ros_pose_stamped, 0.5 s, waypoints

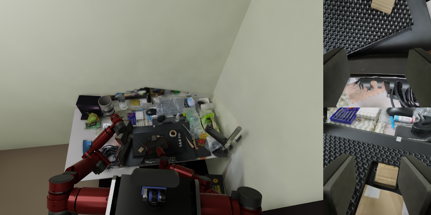R 489 48 95, 77 33 -55, 40 -92 1, 38. L 438 212 158, -6 -20 -98, -97 25 0, 51. Camera -96 -15 1380, 56 1 -83, 5 -100 2
right_pose: {position: {x: 0.4888, y: 0.0479, z: 0.0948}, orientation: {x: -0.861, y: -0.180, z: -0.466, w: 0.093}}
right_gripper: {position: 0.0382}
left_pose: {position: {x: 0.4380, y: 0.2118, z: 0.1577}, orientation: {x: 0.607, y: -0.788, z: 0.062, w: 0.084}}
left_gripper: {position: 0.0509}

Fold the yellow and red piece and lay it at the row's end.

right_pose: {position: {x: 0.4051, y: 0.1314, z: 0.0909}, orientation: {x: -0.781, y: -0.423, z: -0.405, w: 0.218}}
right_gripper: {position: 0.0480}
left_pose: {position: {x: 0.4380, y: 0.2115, z: 0.1577}, orientation: {x: 0.607, y: -0.788, z: 0.062, w: 0.084}}
left_gripper: {position: 0.0494}
